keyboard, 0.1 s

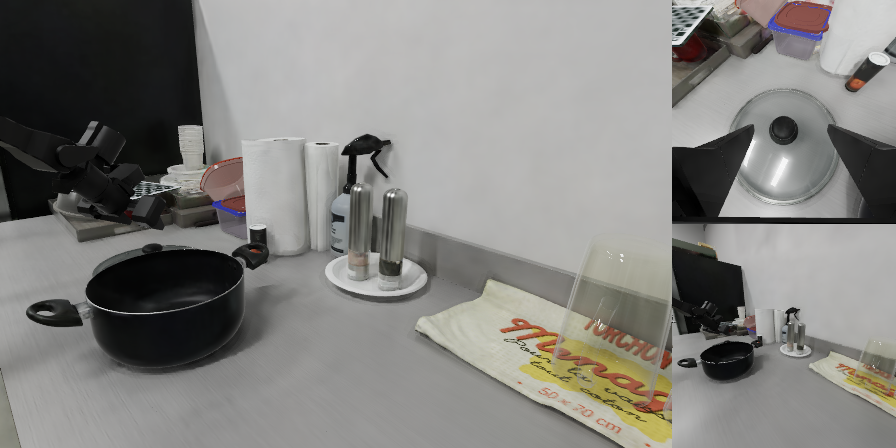R -412 282 835, 24 71 67, 94 0 -34, 86. Camera 404, 1 31 95, 100 -3 0

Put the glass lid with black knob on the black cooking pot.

> f6 w3 x4
